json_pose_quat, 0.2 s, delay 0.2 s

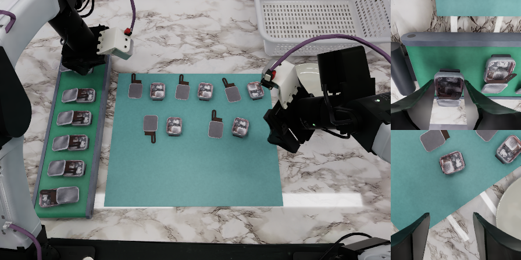R 277 -170 110, 34 53 -78, 83 -55 -1, 59. L 451 272 65, 3 -18 -98, -100 -2 -2, 38. Camera 7 3 704, 40 0 -92, 2 -100 1
{"right": {"position": [0.277, -0.170, 0.110], "rotation": [0.161, -0.832, -0.445, -0.288], "gripper": 0.059}, "left": {"position": [0.451, 0.272, 0.065], "rotation": [0.055, 0.711, -0.698, 0.074], "gripper": 0.038}}

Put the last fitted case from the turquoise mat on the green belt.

{"right": {"gripper": 0.060}, "left": {"position": [0.444, 0.267, 0.047], "rotation": [0.081, 0.711, -0.695, 0.073], "gripper": 0.028}}
